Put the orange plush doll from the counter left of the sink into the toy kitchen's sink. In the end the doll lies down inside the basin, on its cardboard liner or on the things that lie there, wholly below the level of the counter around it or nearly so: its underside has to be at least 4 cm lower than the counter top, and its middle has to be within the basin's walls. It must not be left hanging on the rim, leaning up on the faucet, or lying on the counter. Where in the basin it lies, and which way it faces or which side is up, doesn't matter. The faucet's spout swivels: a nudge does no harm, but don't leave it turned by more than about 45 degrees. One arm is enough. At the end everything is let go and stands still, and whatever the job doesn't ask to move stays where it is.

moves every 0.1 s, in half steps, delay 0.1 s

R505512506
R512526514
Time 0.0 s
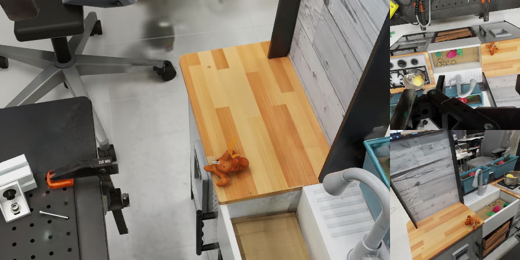C553 R475565332515599503492498600089e349511299

R525558529499496502500
R538584546499494502500
R551618565499490504500
R562640577499486504500
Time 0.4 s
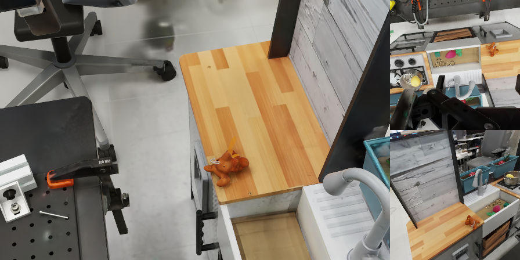C553 R478572335515599503490499599089e353508300

R568654585500484507500
R573660589500482507500
R575662590498480509500
R576662588498478509500
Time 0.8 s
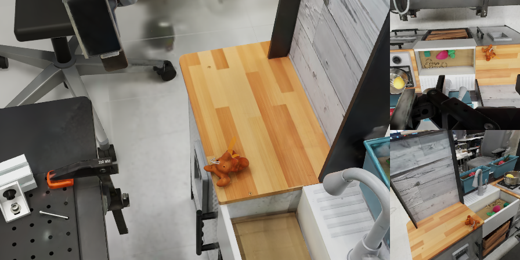C553 R487594346513599502482500598089e369502303

R576662588498476509500
R579660588498474509500
R584660587497474510500
R586662586496472509500
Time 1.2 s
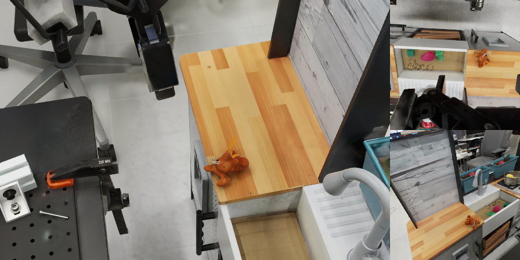C553 R495618358508600503472500596089e394498311

R588666585496472509500
R586670586497474508500
R584674584497476508500
R582676583497476508500
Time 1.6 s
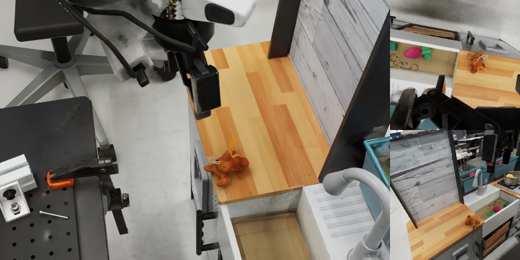C553 R504642369504600502460500592089e422505320

R580678579496480505500
R581680575498482503500
R577676564496486502500
R572672558497488500500
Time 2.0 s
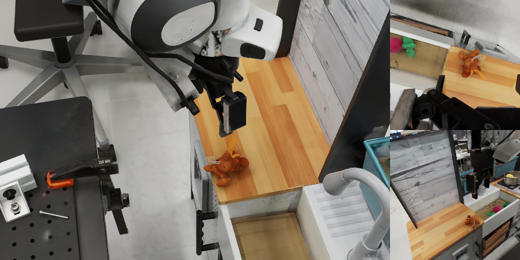C553 R512666379499600501451499587089e444520329

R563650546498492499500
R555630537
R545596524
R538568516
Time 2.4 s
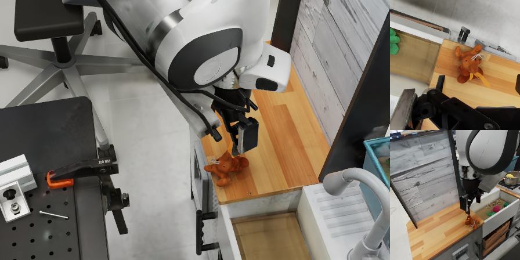C553 R517688386497600501448498586089e456537337

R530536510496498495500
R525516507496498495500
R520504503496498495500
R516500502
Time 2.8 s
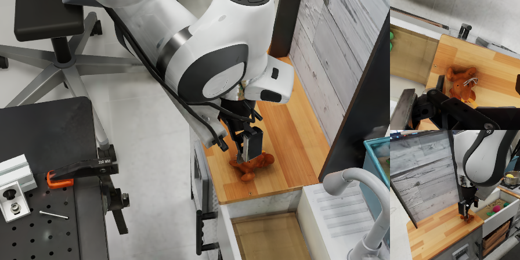C553 R520695387498600501448498585089e459544339

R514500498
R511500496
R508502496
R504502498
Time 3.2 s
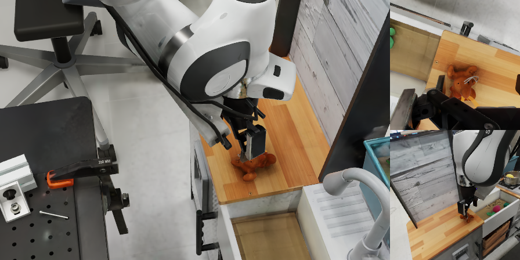C553 R521695387499600500447500585089e459544339

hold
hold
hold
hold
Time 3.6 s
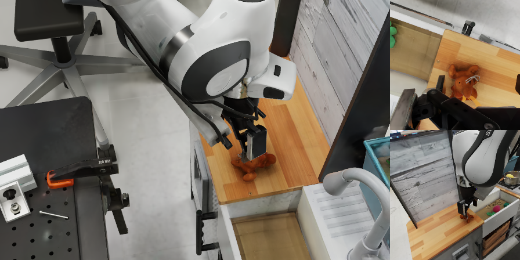C553 R522695387500600499447501585089e459545340

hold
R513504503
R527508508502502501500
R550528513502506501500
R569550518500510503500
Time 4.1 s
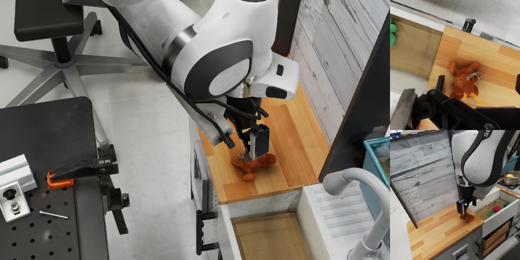C553 R524695388501600499448501585089e460547340

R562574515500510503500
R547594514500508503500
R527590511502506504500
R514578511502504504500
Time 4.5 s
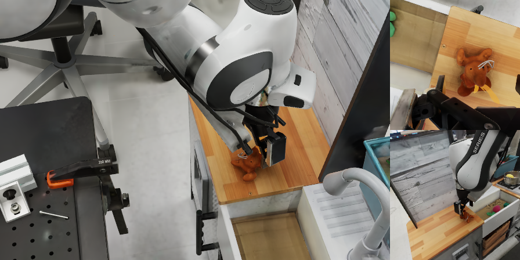C553 R532704389501600499451502587089e463556342

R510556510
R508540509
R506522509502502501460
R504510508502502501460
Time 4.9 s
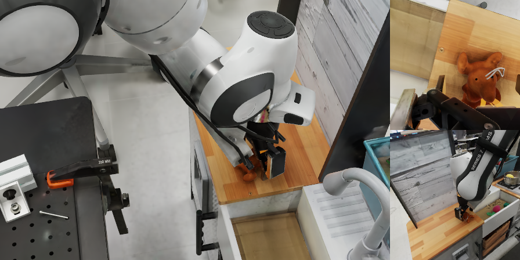C553 R533713389500600499451501587088e465565343

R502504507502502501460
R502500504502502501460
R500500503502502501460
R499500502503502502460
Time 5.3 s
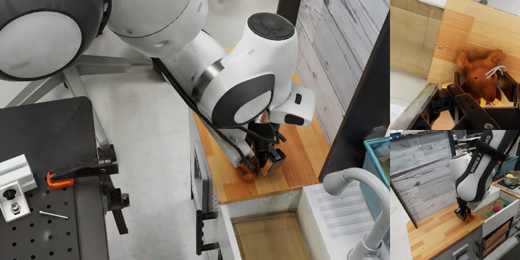C553 R533714390501600499451501587050e465567343

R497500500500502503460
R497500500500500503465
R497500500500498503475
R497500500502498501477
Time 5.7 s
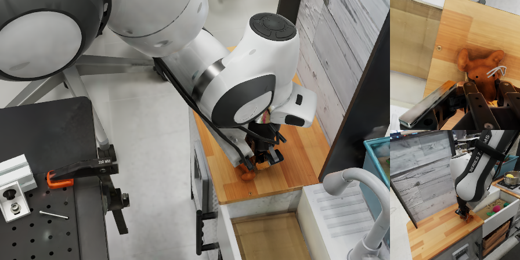C553 R533714390500600499453500588024e465567343

R498500499500498500477
R498500499500498500477
hold
hold
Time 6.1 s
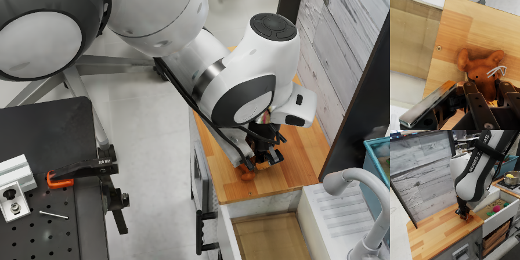C553 R533714390500600499452500588024e465567343

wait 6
R498486499
R500472497
R500440480503504500490
R502408464503508500490
R503394417507518498490
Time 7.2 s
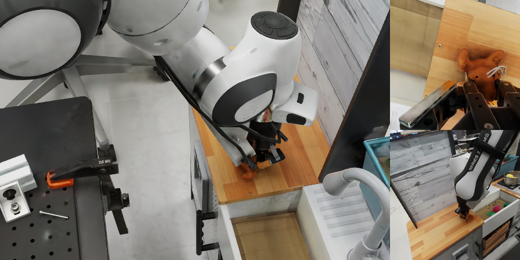C553 R534712390500600500453500588024e465565342

R502390373510526497490
R500426339514534495490
R496464321516536495490
R493536354516534495490
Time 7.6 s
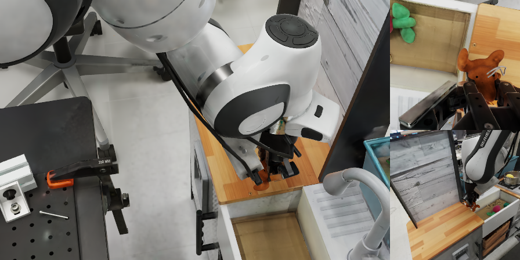C553 R539701373502600503465498593024e466554334

R492592396515530494490
R496628456512520494490
R503650500511510496490
R511642521508504496490
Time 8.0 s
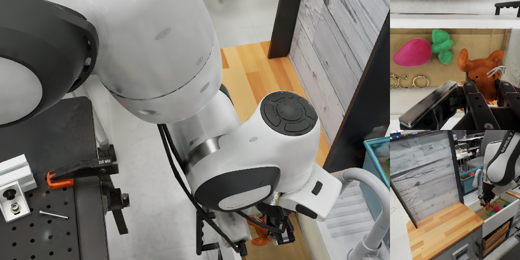C553 R537712354504600507478494597024e469558324

R526628525506502495490
R531598522506502495490
R533574520505502494490
R531552519504502495490
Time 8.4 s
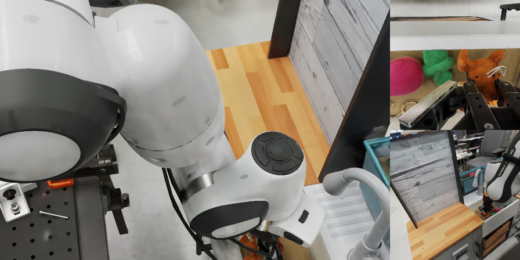C553 R537730354504600508479493597024e472574324

R527538518504502495490
R522524517
R516514515
R513506513
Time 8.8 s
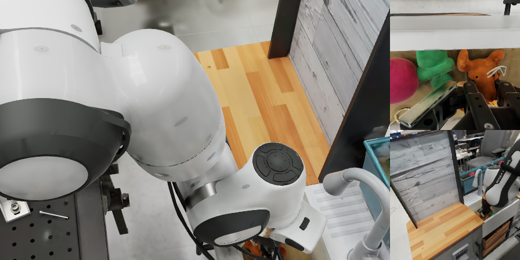C553 R539736355505599509479492598024e472581325

R511502511
R510500510
R508500509
R506502509
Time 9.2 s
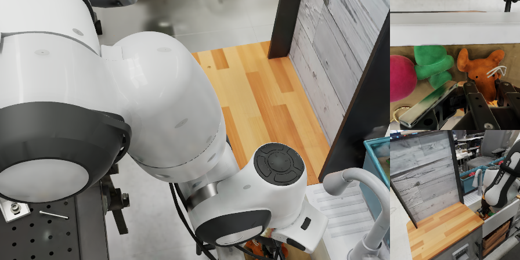C553 R540736356506599509479492598024e472582325

R502502507
R501502506
hold
hold
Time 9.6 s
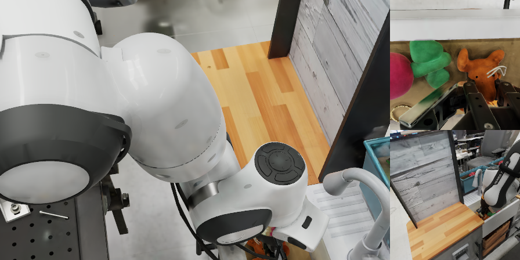C553 R540737357506599510480492598024e472583325

hold
hold
hold
R500500497500500500535
R500500497500500500535
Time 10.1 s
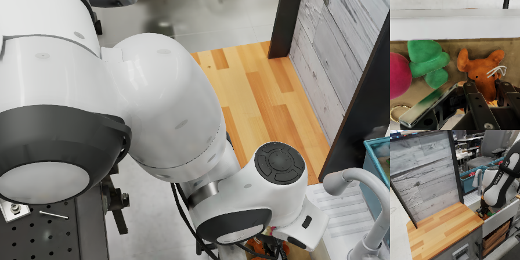C553 R540737357506599510480492598024e472583325

R500500497500500500535
R500498497500500500525
R500498497500500500515
R500498497500500500506
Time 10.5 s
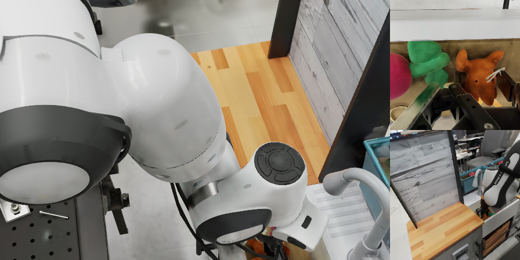C553 R540737357506599510480492598056e472583325

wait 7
R497484500
R497470500
R493434500
R488400499
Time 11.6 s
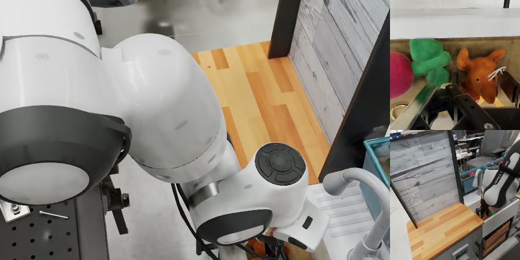C553 R541736357506599510480492598058e472581325

R480358497
R472326494
R454316490500500503532
R438318485499502504532
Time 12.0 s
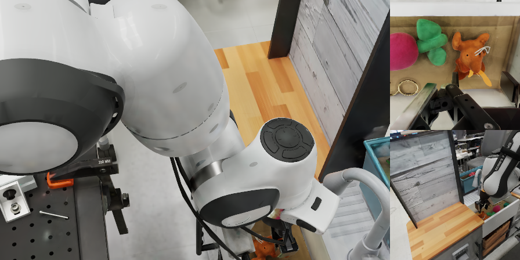C553 R542720358508599511478491597060e471568324

R425344480498502506528
R419368478498502506518
R425404480498504506509
R437430484498504506500
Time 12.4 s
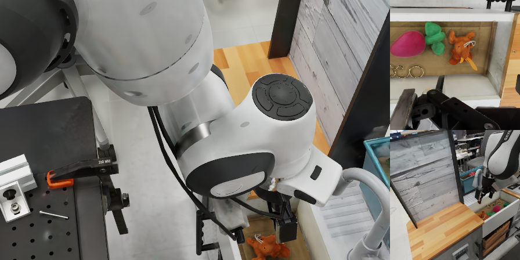C553 R537699357508599511477491597089e466548322

R454454488499504504500
R469472491
R479480494
R487486497
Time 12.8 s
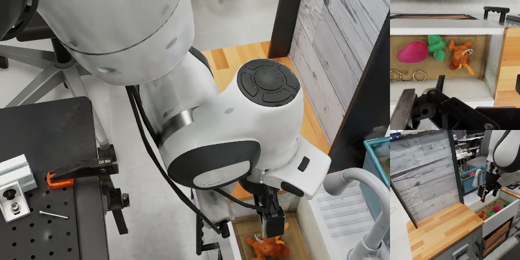C553 R532694355507599510477491597089e463541321

R491486498
R493486500
R494486498
R496488499
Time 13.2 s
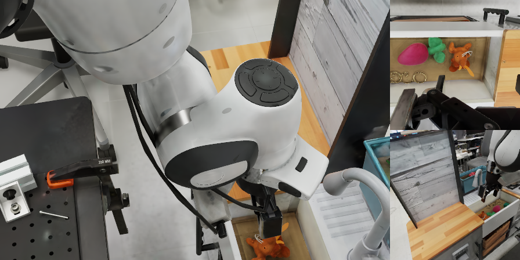C553 R531693355506599510478491597089e463540321

R496492499
hold
hold
hold
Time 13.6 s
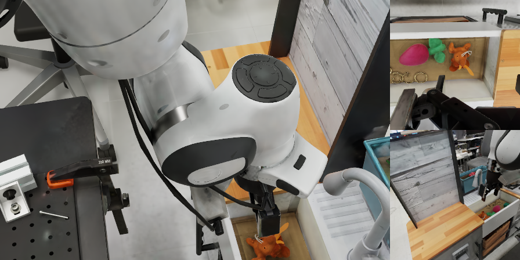C553 R530692355506599510479491597089e462538320

R503504500
R503504500
R503504500
R503504500
R503502500
R504502501
R504502501
R503502502
R504502501
R504502501
R503502502
R503502502
R502504501
R502504501
R502504501
R502504501
R500504500
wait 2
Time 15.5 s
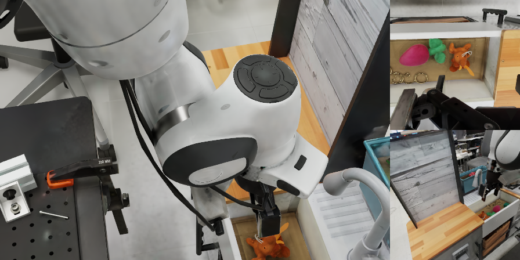C553 R530692355506599510480491597089e462538320

hold
hold
hold
hold
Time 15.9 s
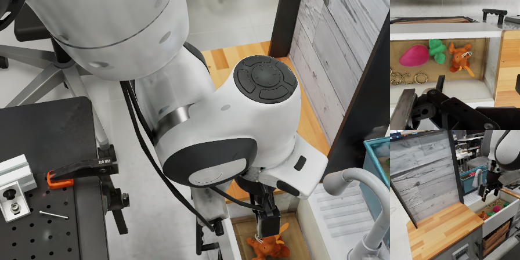C553 R530692355506599510480491597089e462539320

hold
hold
hold
hold
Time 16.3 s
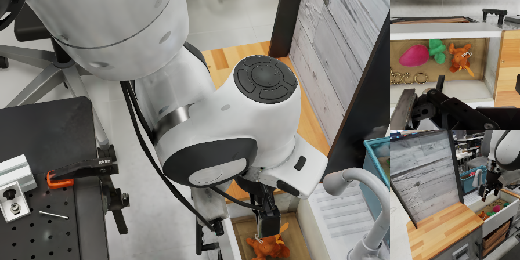C553 R530692355506599510480491597089e462539320

done
